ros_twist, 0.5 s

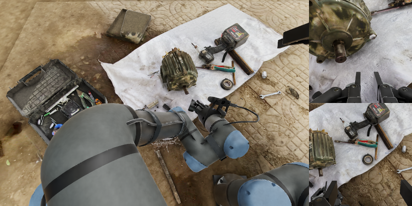R 378 -360 440, 50 2 -86, 1 -100 -2, 88. L 380 -182 77, 77 19 -61, -4 -94 -34, 21. Camera 66 -2 746, 42 2 -91, 2 -100 -1

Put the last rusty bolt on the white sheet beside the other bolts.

right_twist: {linear: {x: 0.000, y: 0.000, z: 0.000}, angular: {x: 0.00, y: 0.00, z: 0.00}}
right_gripper: {position: 0.088}
left_twist: {linear: {x: 0.135, y: -0.013, z: -0.037}, angular: {x: 0.30, y: -0.34, z: 0.22}}
left_gripper: {position: 0.021}
